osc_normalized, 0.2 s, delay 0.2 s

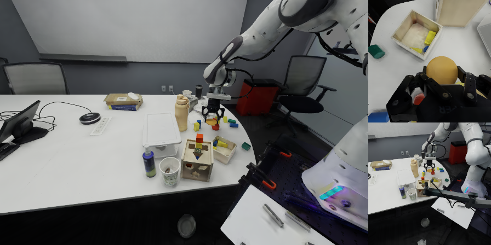R 540 -107 120, -29 38 -88, 78 63 2, 72. Camera 162 524 598, 58 -59 -56, -69 -72 4

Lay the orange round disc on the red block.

[-0.065, 0.175, 0.247, -0.007, 0.003, -0.091, 0.29]
